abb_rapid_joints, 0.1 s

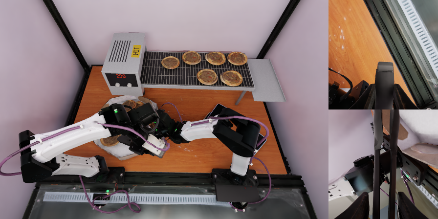R joints 63 106 51 25 -44 90, 104 151 124, -34 87 -35, -23 -44 -87, 27. L joints -61 70 65 -69 22 52, 60 60 197, -20 -40 -89, -89 45 0, 17. Camera -147 1 851, 52 2 -85, 2 -100 -2
T_ROB_R: MoveAbsJ [63.2,106.1,51.2,25.4,-44.5,89.7], vmax, fine, tool0;
T_ROB_R: g_MoveTo 27.2;
T_ROB_L: MoveAbsJ [-61.4,70.5,65.4,-69.2,21.6,52.2], vmax, fine, tool0;
T_ROB_L: g_MoveTo 17.1;

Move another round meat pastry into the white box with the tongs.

T_ROB_R: g_MoveTo 5.6;
T_ROB_L: MoveAbsJ [-61.5,70.5,65.4,-69.2,21.6,52.1], vmax, fine, tool0;
T_ROB_L: g_MoveTo 2.8;
